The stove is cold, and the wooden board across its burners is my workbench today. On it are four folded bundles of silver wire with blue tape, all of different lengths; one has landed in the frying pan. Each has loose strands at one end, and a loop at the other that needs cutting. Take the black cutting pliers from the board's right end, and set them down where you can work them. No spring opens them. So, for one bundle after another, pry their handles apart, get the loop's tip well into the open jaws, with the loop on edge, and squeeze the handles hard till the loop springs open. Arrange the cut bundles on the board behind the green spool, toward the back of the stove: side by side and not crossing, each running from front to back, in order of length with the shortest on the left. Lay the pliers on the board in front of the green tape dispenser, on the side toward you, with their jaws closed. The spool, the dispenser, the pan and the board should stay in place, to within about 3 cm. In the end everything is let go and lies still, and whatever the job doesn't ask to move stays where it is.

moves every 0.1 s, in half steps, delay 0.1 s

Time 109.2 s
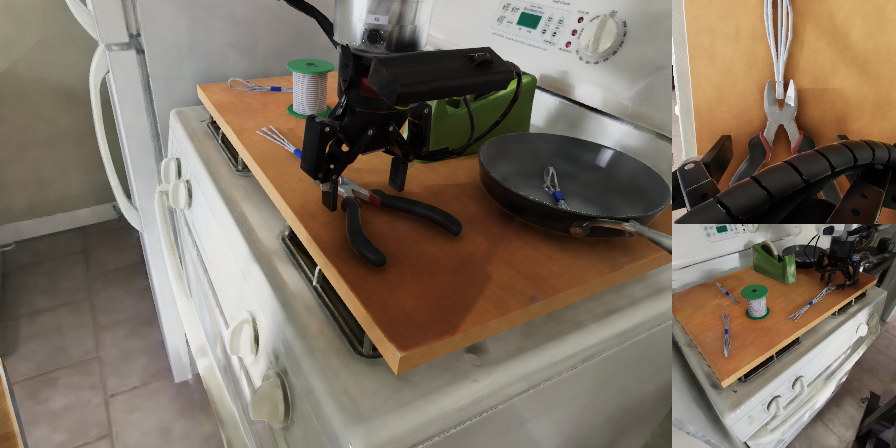C534 R511568360499600501585501553089e421452300

R507494481
R504494484
R502494487
R502494487
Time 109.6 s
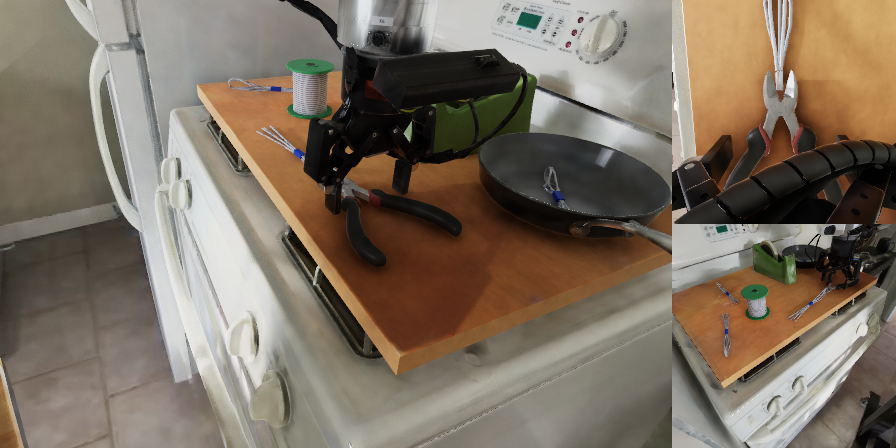C534 R512568359499600501585500553089e421452300

R502494487
R501496489
R500496494
hold
hold
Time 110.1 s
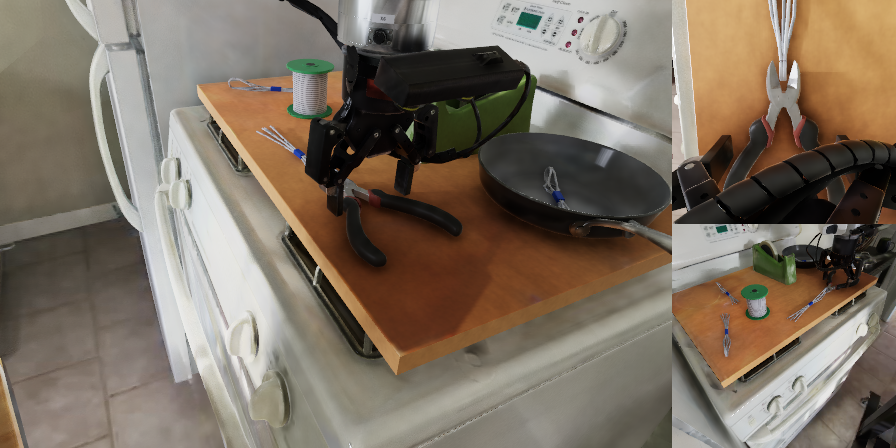C534 R512567358500600500585500553089e420452299

hold
hold
hold
hold
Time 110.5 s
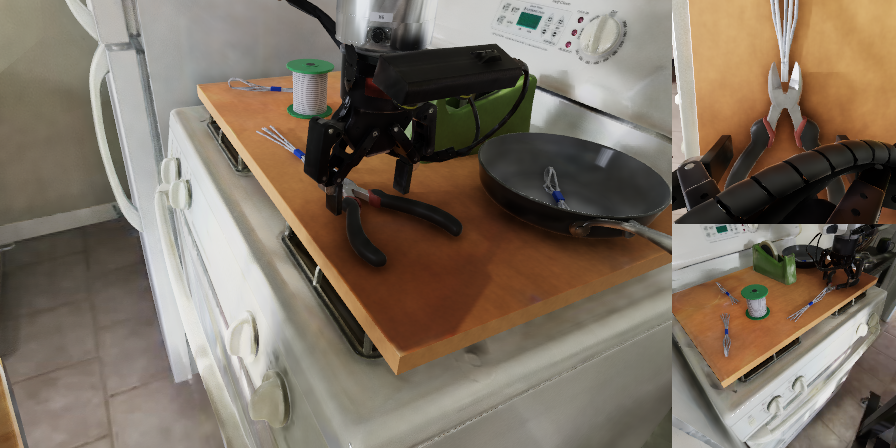C534 R512567358500600500584500554089e420452299

hold
hold
R502500499501500502484
R502498499501500502484
R500498500501500502460
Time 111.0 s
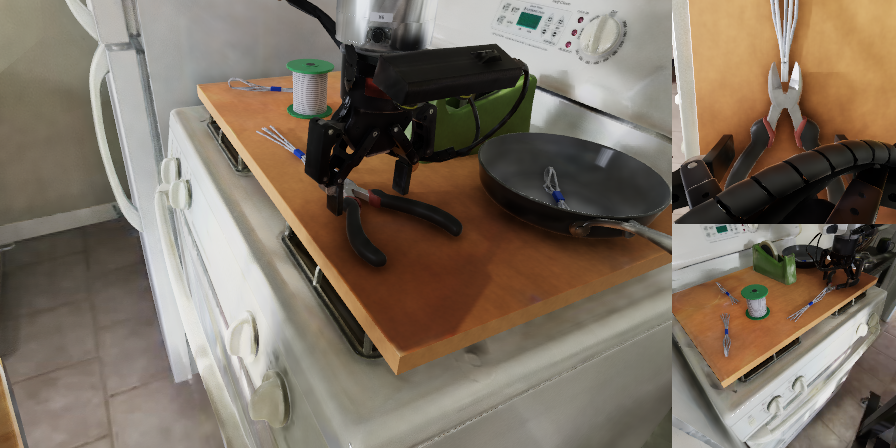C534 R512567358500600500584500554076e420452299

R501498502500500500460
R501498502501500502460
R498498501501500502460
R498502501501500502460
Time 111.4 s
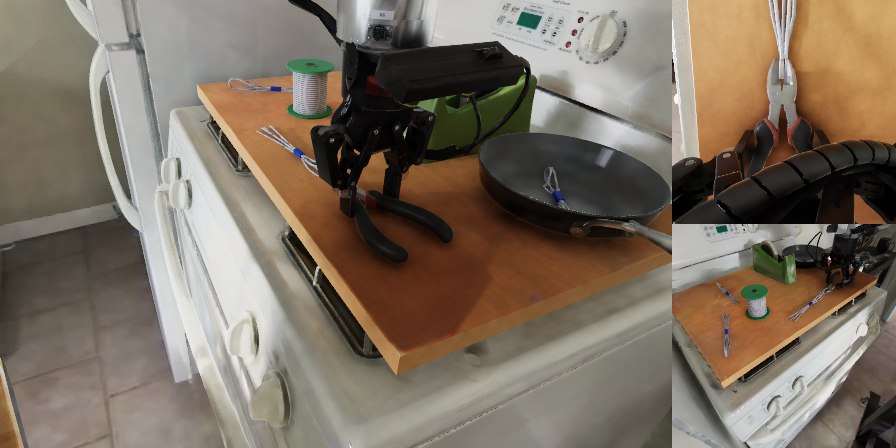C534 R513566358501600500584499554054e420452299

R498502501501500502460
R498502501501500502460
R498502501501500502460
hold
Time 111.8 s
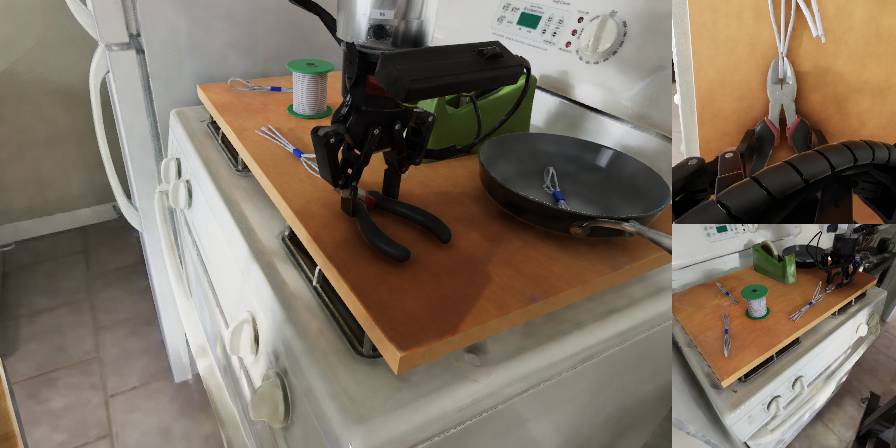C534 R513566358501600500584499554053e420452299

hold
hold
hold
hold
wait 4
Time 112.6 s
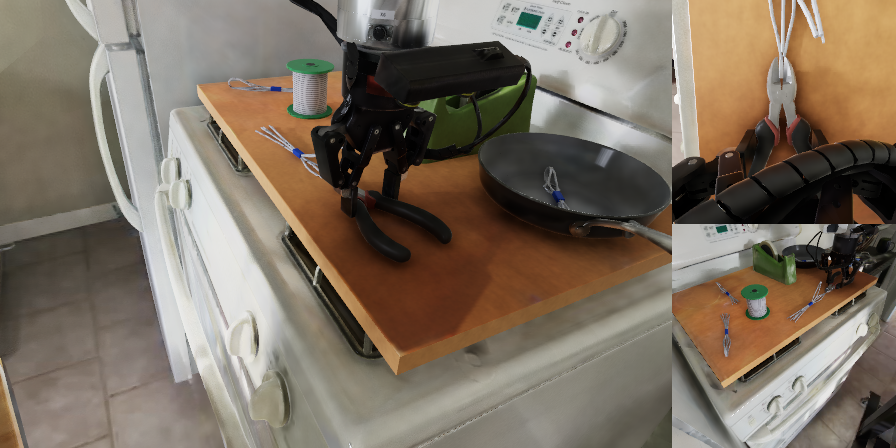C534 R513566358500600500584499554053e420452299

hold
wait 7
R500502500498500501514
R500502500498500501514
R500502500498500501514
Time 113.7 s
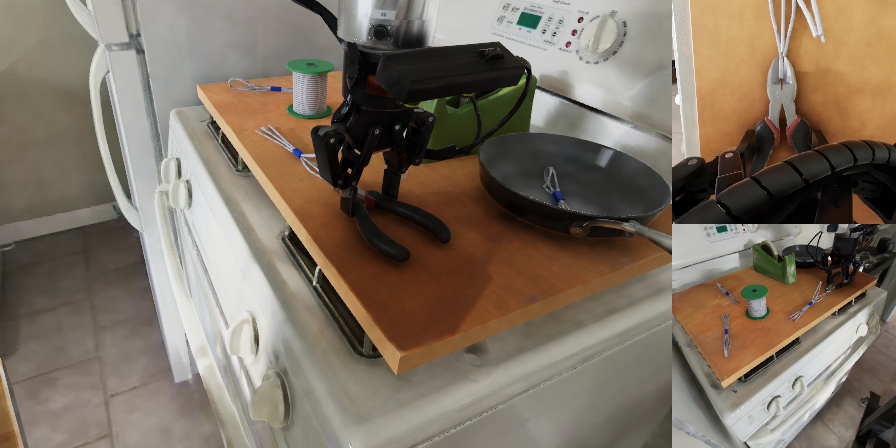C534 R512567358499600500584501554060e420452299

R505500503499500498507
R507492504
R509488504
R509488504
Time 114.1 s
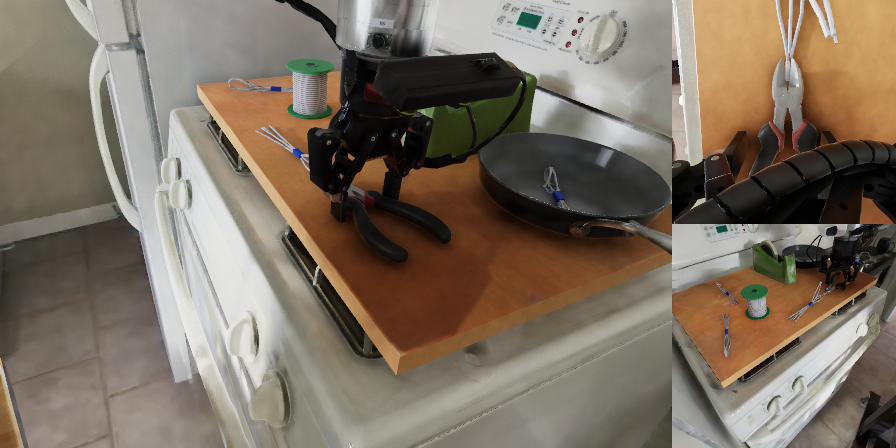C534 R511568358498600499584502554068e421452300

R507490502
R504492501
R502496499
hold
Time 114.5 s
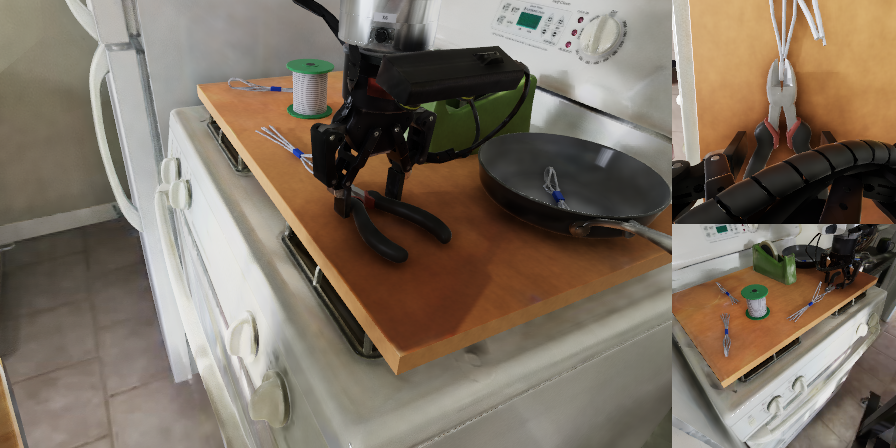C534 R512567358499600500584501554068e420452300

R501480498
R499464498
R502454491
R502450485
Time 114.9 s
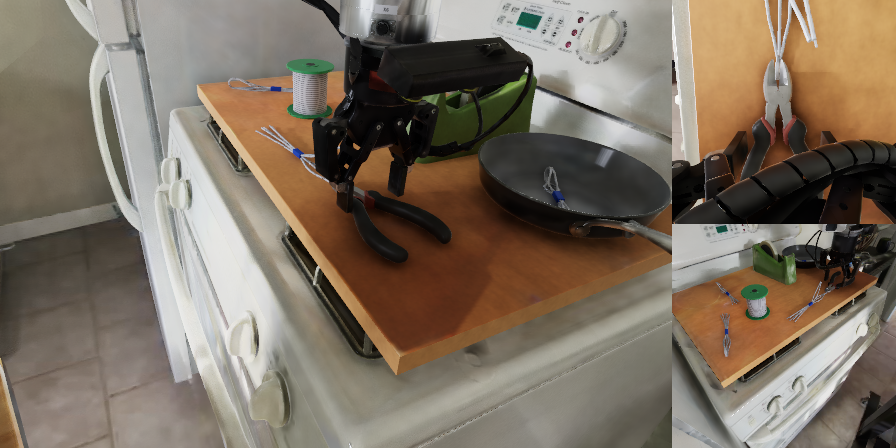C534 R513564359501600501584499554068e419452299

R514460461498498501460
R527472440497496503460
R534488428495494504460
R536498428495494504460
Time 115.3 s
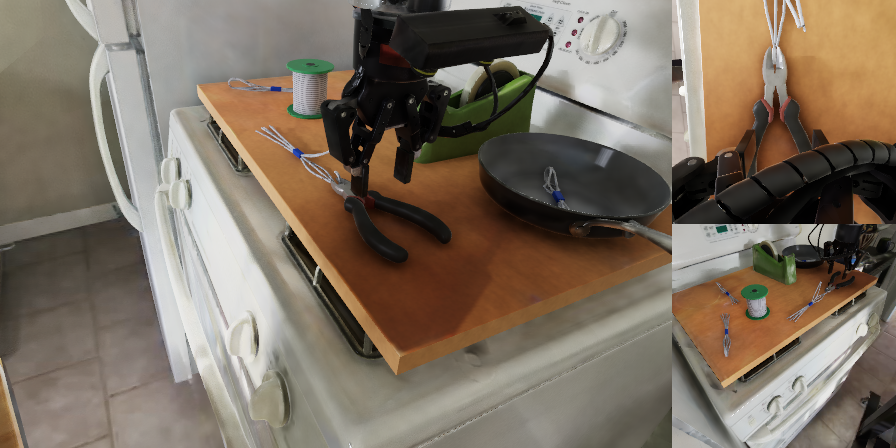C534 R516558354501600502584498554044e418451296

R527504442495494504460
R518514460495494504467
R511522474495494504477
R506530484495496504487
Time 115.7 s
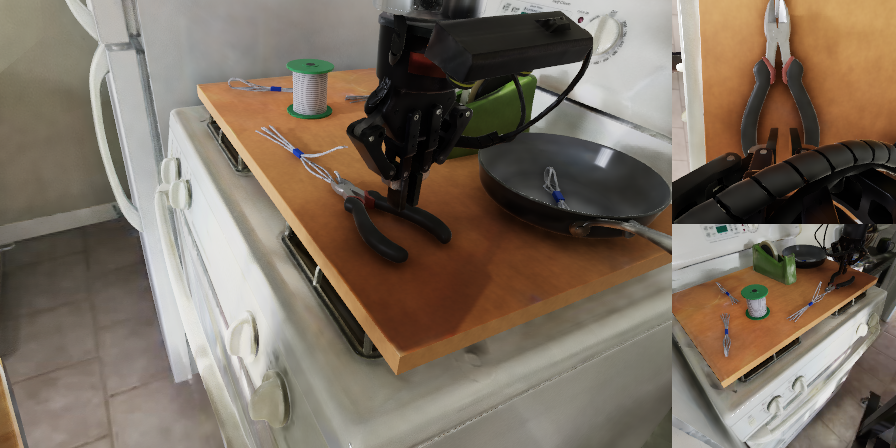C534 R520558348501600502584498554008e418452296

R504536486495496504500
R505536488494496502500
R506532490
R506530490
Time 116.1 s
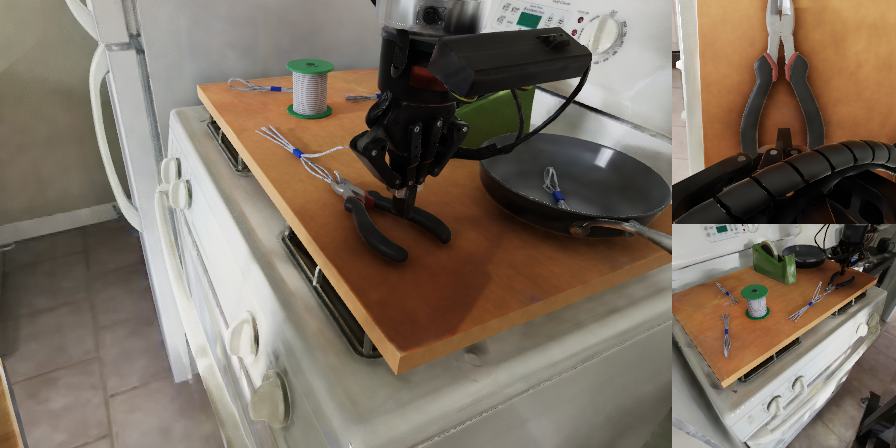C534 R520562347500600501584500554000e420452297

R506530490
R504528491
R504524491
R504522491
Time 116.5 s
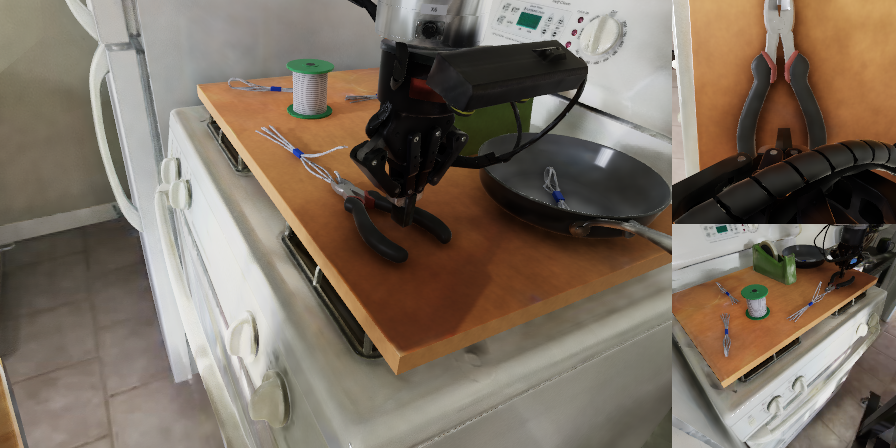C534 R520564347500600501584500554000e420452297

R504518491
R504516491
R504516491498496501525
R504516491498496501525
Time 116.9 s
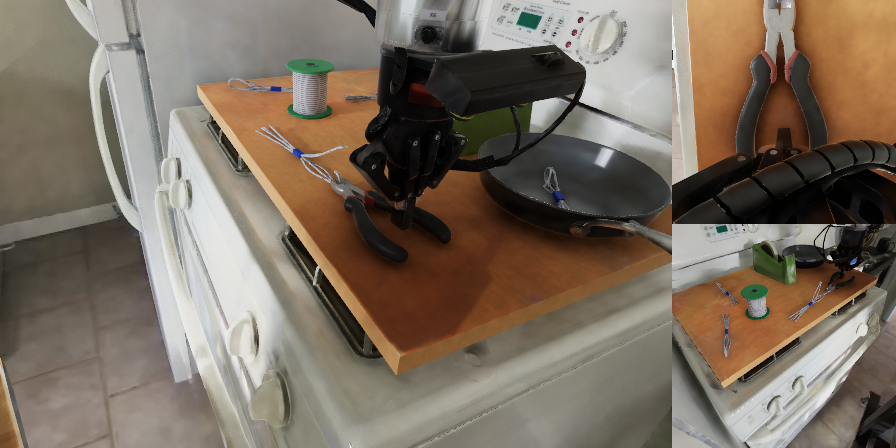C534 R520564347500600501584500555003e421452298

R504516493498496501540
R503512495500498500540
R502506499500498500534
R500502500500500500524
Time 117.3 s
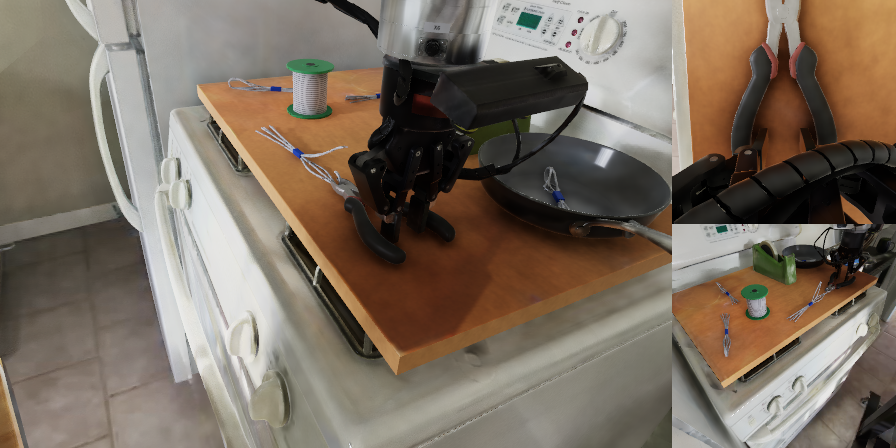C534 R521566346500600500583500556042e422452298

R499500502500500500515
R499500502500500500505
hold
hold
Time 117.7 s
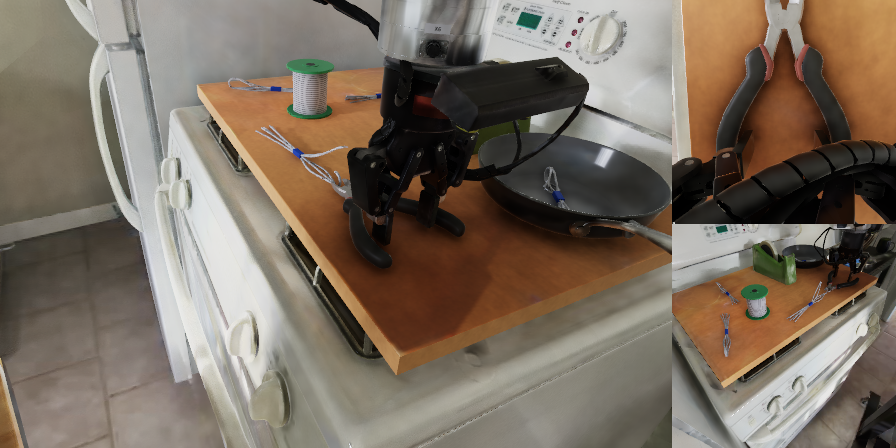C534 R520566346500600500583500556057e422452298

hold
hold
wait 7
R500496500500500500491
R500494500500500500491
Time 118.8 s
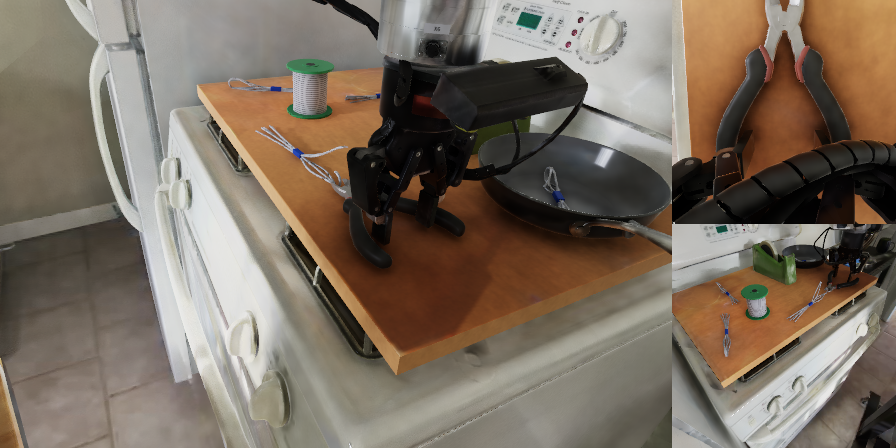C534 R520566346500600500583500556056e422452298

R500476500500500500493
R500456500
R483428521500500500495
R466406543501502502495
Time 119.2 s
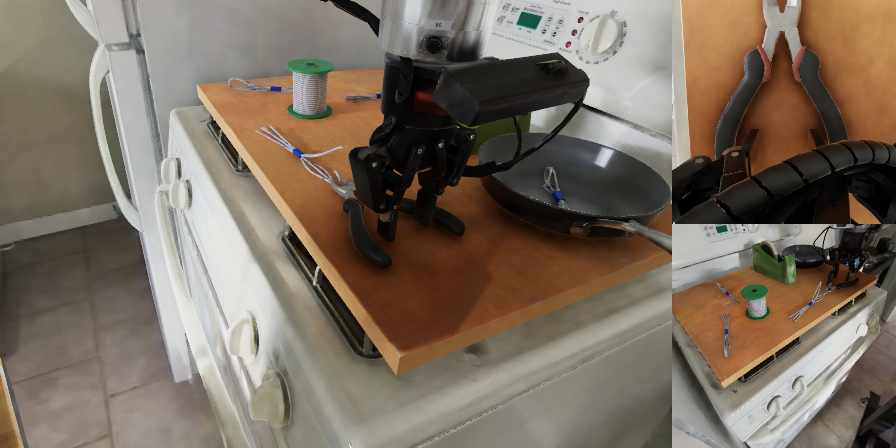C534 R521564347501600501583499556046e421452298

R447412563501502504492
R438430576
R436450576501504504500
R436468576502504506500
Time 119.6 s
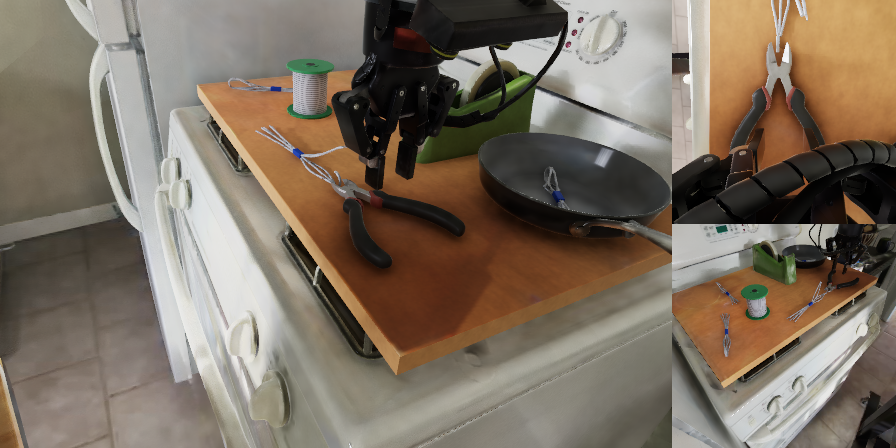C534 R514554358501600502582498557038e417451296

R436478576502504506500
R435482579502504508500
R434486581502506508500
R432488584505506509500
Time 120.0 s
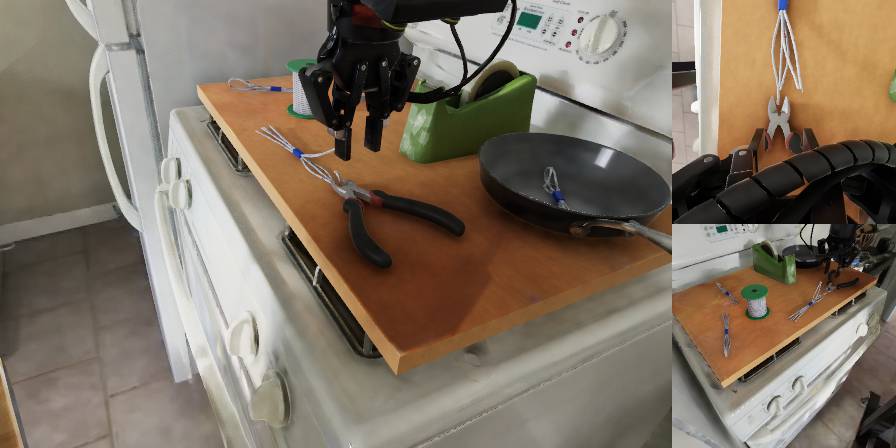C534 R507553369501600503582498557038e415451297

R435490585505506509500
R437500585505506509500
R443510583502506508500
R450516579502506508500
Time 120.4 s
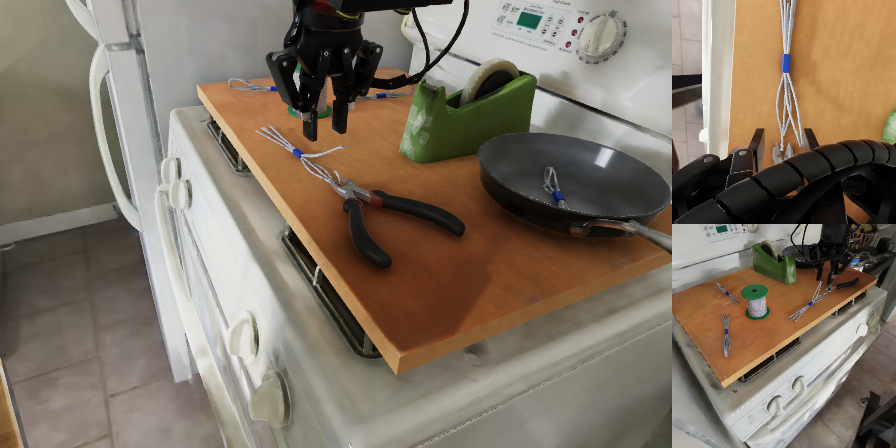C534 R497553380499600504582498557038e415451298

R463516567504506507500
R475522553504506505500
R485524542504506505500
R489526534504506505500
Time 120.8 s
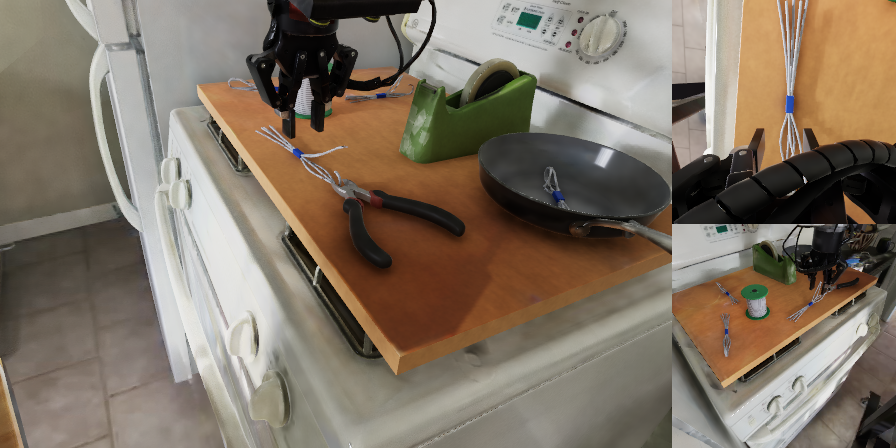C534 R492557387498600504582499557038e416452301

R490524530504506505500
R489520526504504505500
R488516524504504505500
R490516522505504505500
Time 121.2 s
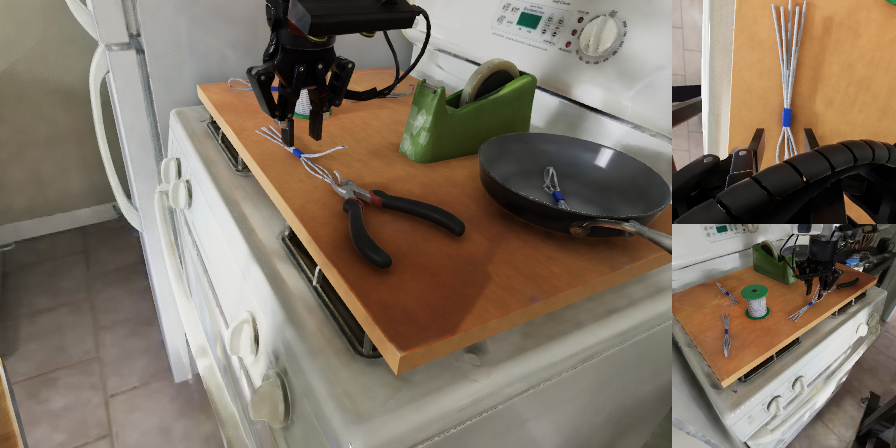C534 R492561389498600504582500557038e418452304

R490516517505506503500
R492518515503504503500
R489514512503504503500
R491508511503504503500
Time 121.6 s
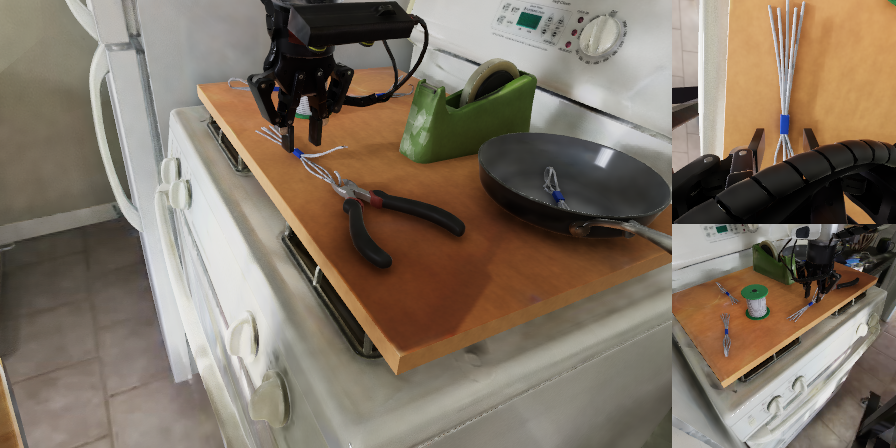C534 R492563390498600504583500556038e418452305

R491502511503504503500
R491500511503504503500
R491500511503504503500
R491500511503504503500
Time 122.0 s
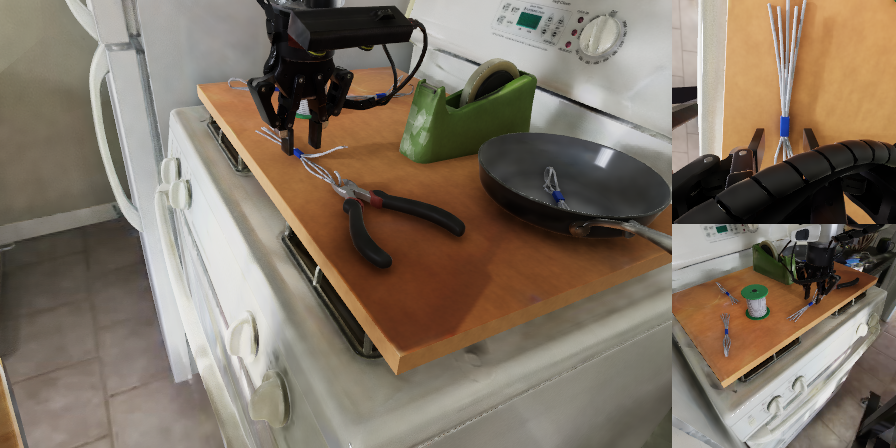C534 R492564390498600504583500556038e419452305

R492500509503504503500
R495500505
hold
hold
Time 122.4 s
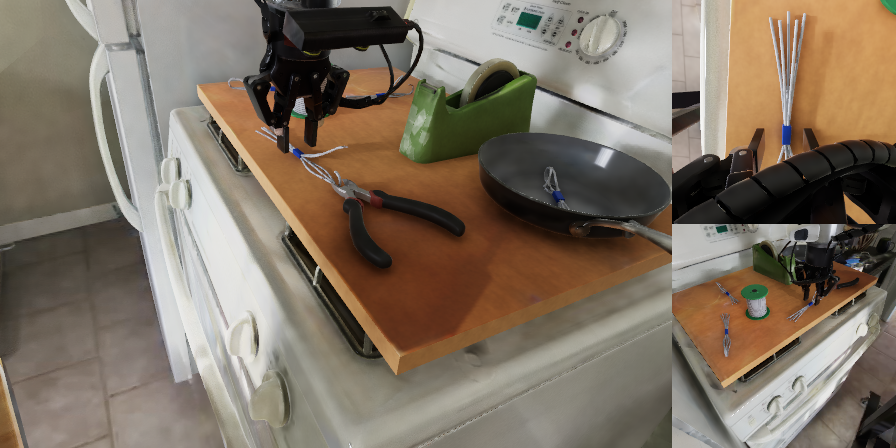C534 R490563391496600506583500555038e418452305

R504500499
hold
hold
hold
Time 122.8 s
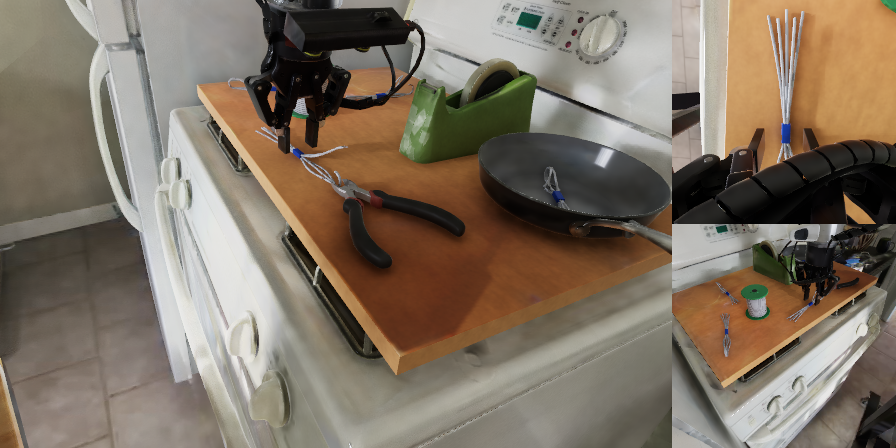C534 R491564391496600506584500555038e419452305

hold
R501508502500502500500
R499518502
R499520502
R498518501
R498512499500502500492
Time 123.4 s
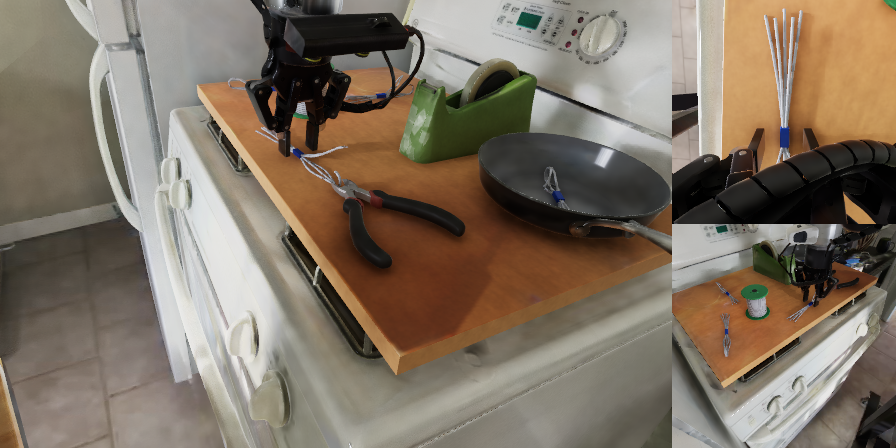C534 R491565392496600506584500554038e419453306

R498504499500502500492
R498500499500502500489
hold
R498498499500500500471
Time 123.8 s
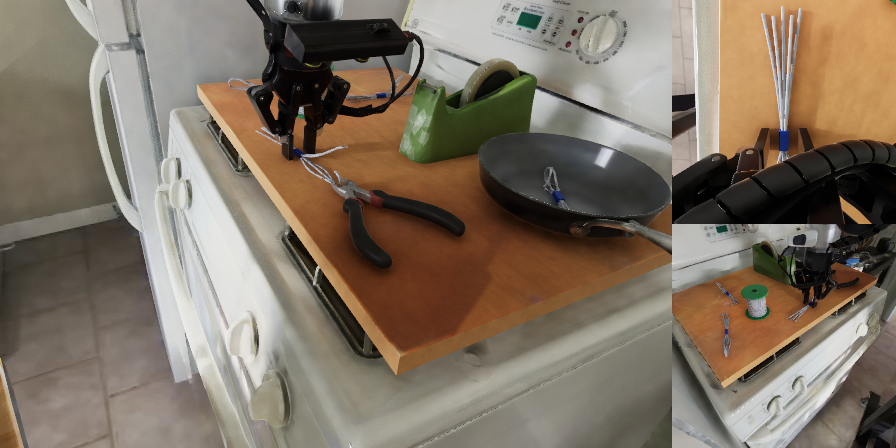C534 R491566392496600506584500554026e420453307

R497498497500500500475
R497498497500500500476
R497500497500500500486
R497500497500500500492
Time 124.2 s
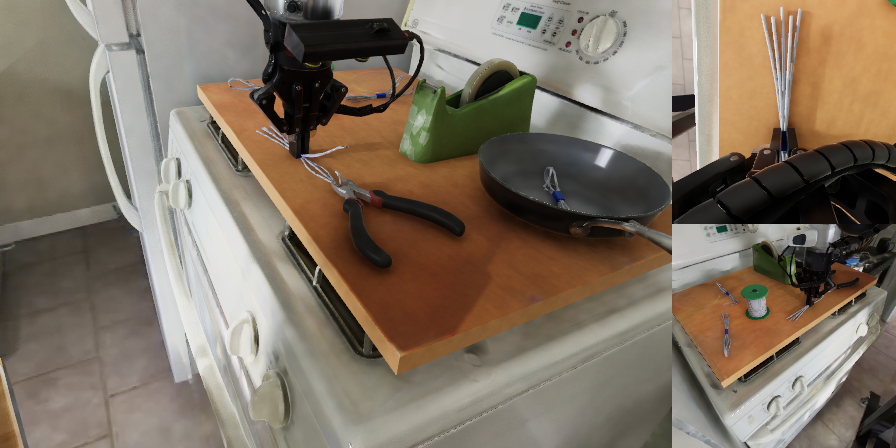C534 R491566392496600506584500554008e420453307

R497500497500500500493
R497500497500500500493
R497500497
R497500497
R497500497
hold
R499480498
R500462500500504500493
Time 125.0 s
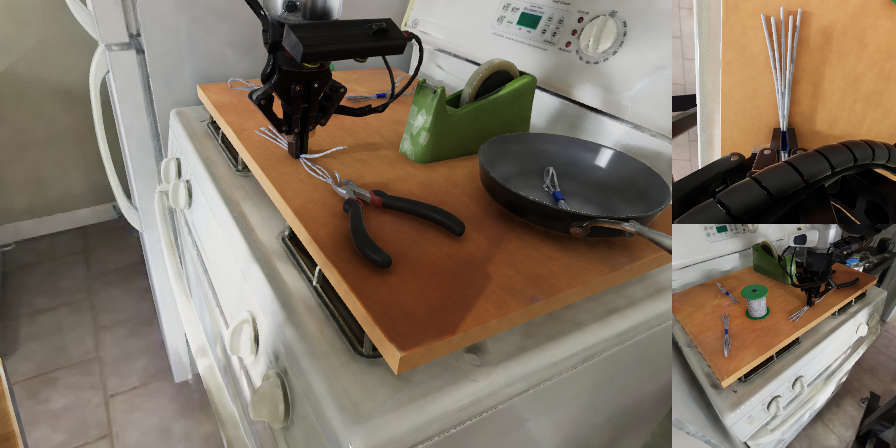C534 R490566391496600506584500554008e419453306

R503436503500518500493
R505414505498532501493
R514400513498542501493
R522394519498548501493
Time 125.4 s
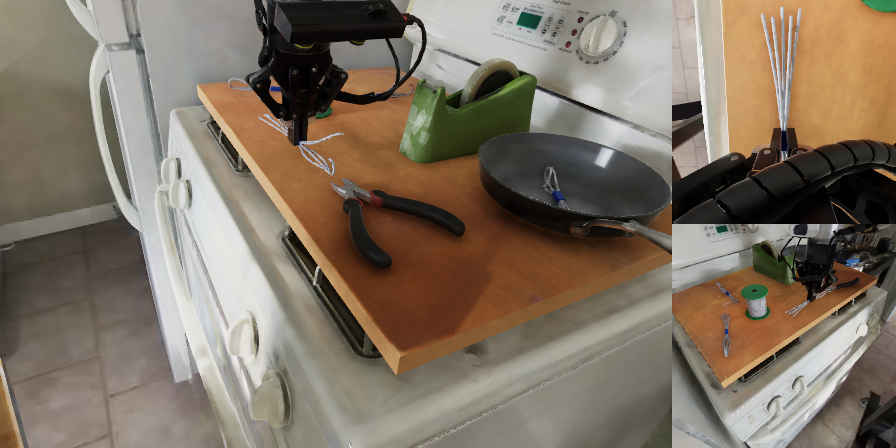C534 R490558392497600508591499542008e417452304

R538404531496552501493
R551416540496552501493
R565436552494554502493
R576454562492554502493
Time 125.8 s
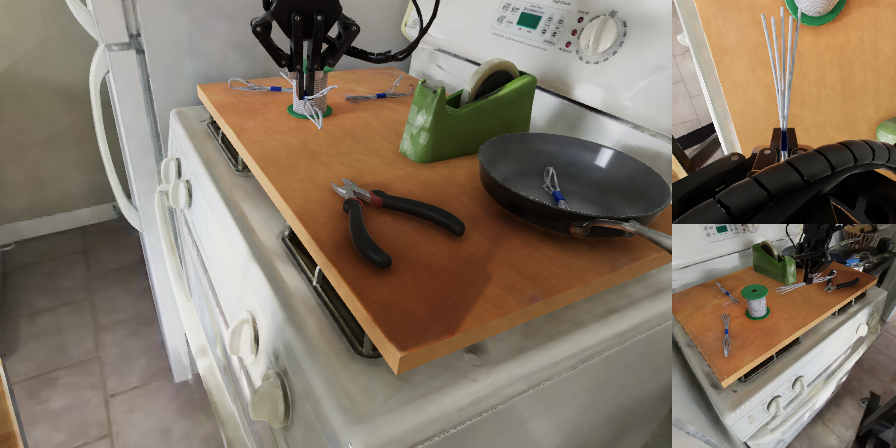C534 R493546396499599510598499520008e416452303

R586478569492554502493
R592492576490552503493
R595502577490552503493
R597506576490552501493
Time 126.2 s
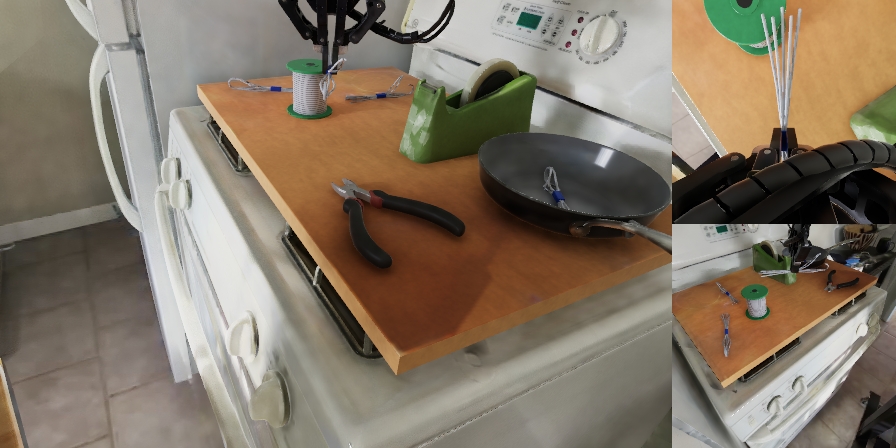C534 R503541406501599511599501488008e423455311

R597508576490554501493
R597508576490554501493
R598510574490554501493
R598512574489554499493
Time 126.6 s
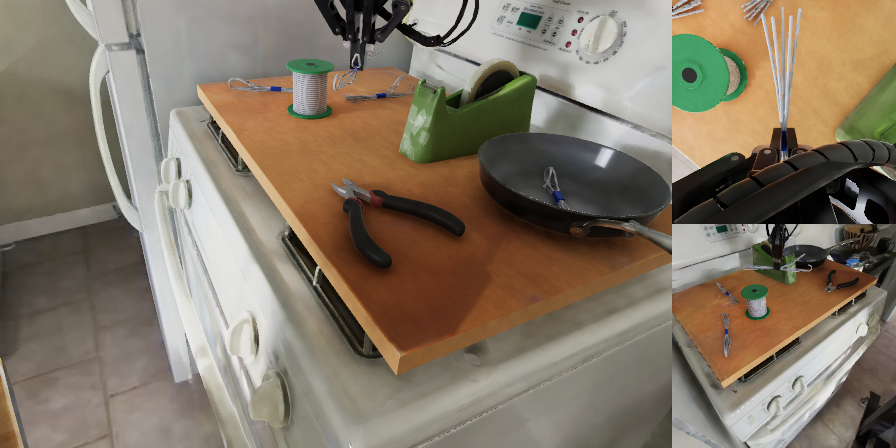C534 R513542416502599511592503462008e432460321

R599518572489554499493
R599524572489554499493
R595532571491554498493
R593538571491554496493
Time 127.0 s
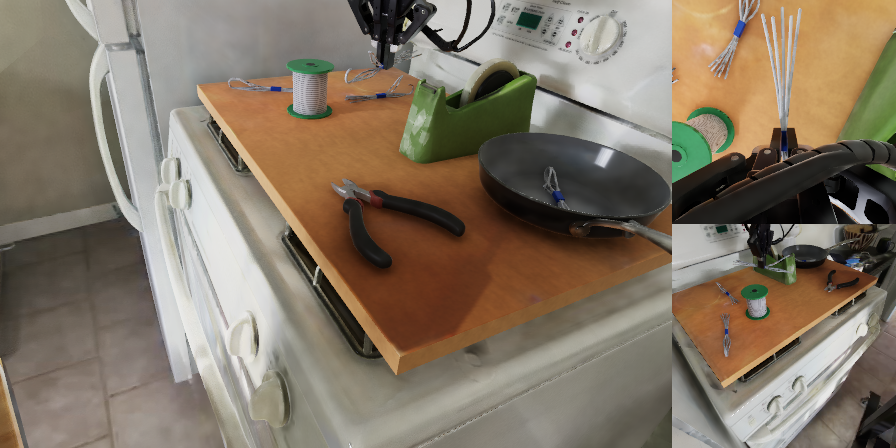C534 R524545426503600509578504437008e441469332

R584550568491554496493
R574556562489550497493
R555546549491536498493
R544548537491532498493
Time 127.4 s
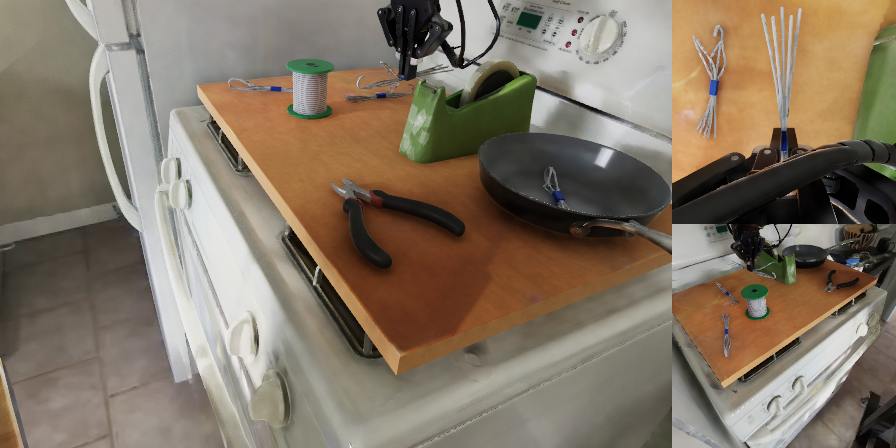C534 R533552433504600507559503420008e448480340

R532546526493530498493
R524542520493528498493
R516534514493522498493
R512528513493514498493
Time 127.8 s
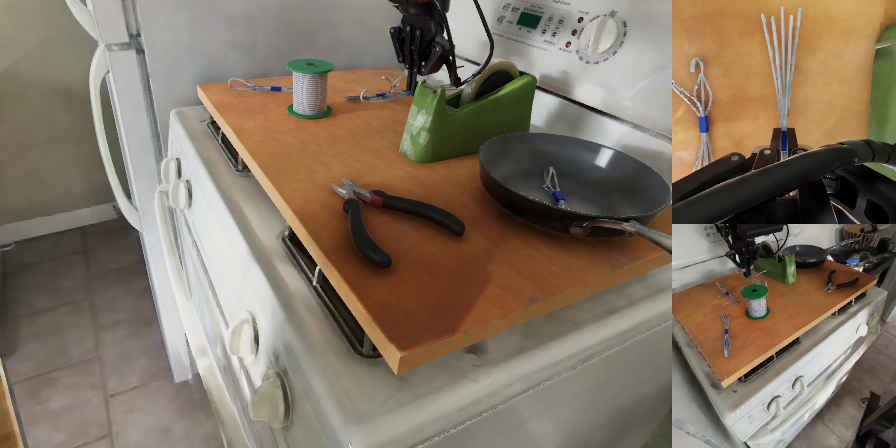C534 R537559436505600506547503412008e451487344

R509526510495508497493
R509524508495504497493
R509524508495504497493
R510524507497504497493
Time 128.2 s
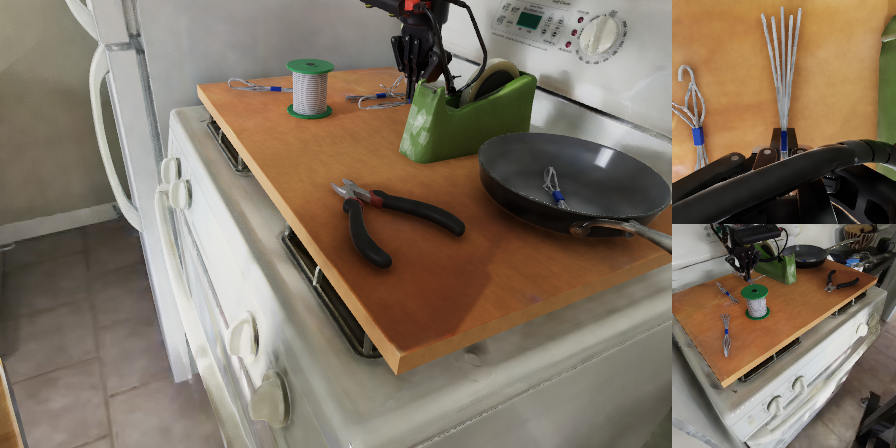C534 R537562436504600504544502410008e452489346

R510524507
R510524507
R508520506
R505516505
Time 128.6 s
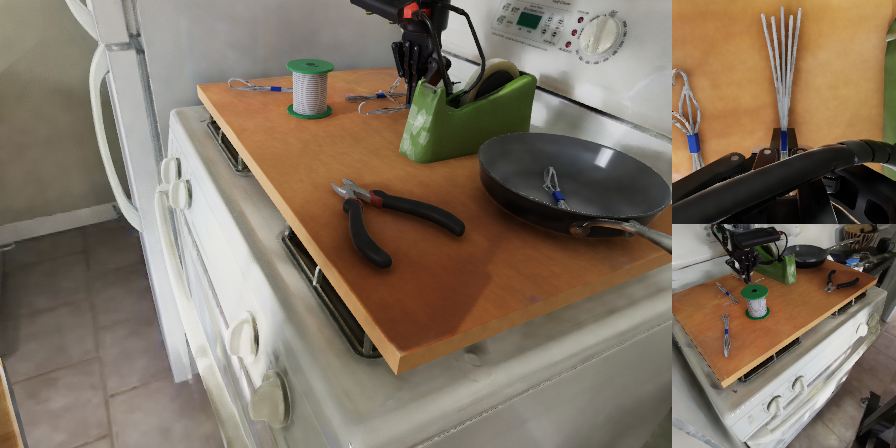C534 R537564437505600505543502410008e452490346

R505512505
R505508505
R505508505
R505508505
